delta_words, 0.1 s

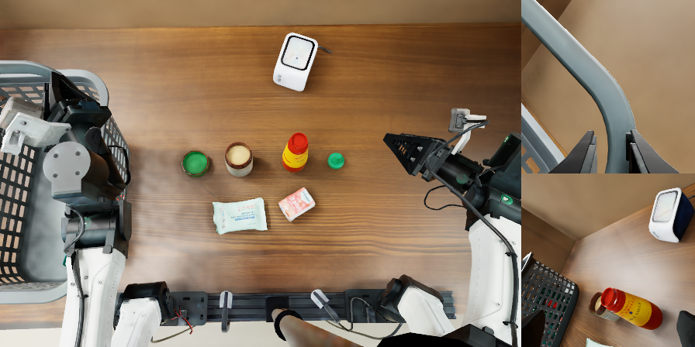R 260 651 275, -71 26 66, 58 75 32, 90. L -317 508 307, -49 -9 87, 70 -63 33, 17. Camera 908, 0 95 31, 100 0 0

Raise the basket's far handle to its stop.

R close 1 L near 24 tipaway 11 close 4
